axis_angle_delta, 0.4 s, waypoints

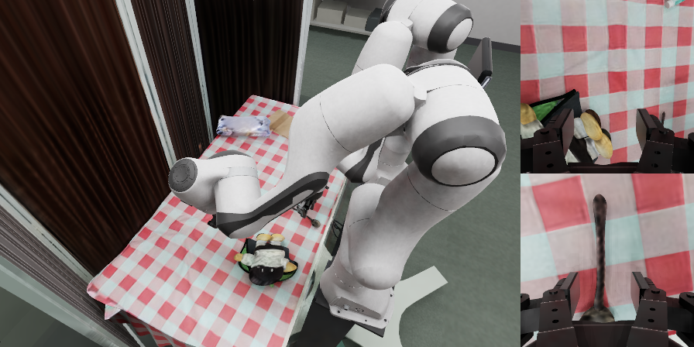R 201 54 40, 1 0 -100, -21 -98 0, 40. L 375 274 202, -2 -42 -91, -4 -90 42, 48. Camera 66 684 934, 31 -59 -75, -89 -46 0

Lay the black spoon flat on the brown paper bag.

right position: 0.1 0.5 -1.7; rotation: 0.06 0.42 -0.91 1.6; gripper: 4.0
left position: 0.0 0.0 0.0; rotation: -0.03 0.16 -0.99 0.1; gripper: 4.8
